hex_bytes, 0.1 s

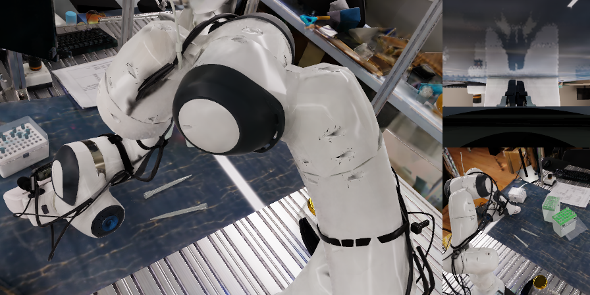R -277 755 594, -63 43 64, -71 0 -70, 0. Camera 774, 16 69 71, 97 -23 0

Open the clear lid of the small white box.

7F0806809800800800FFF
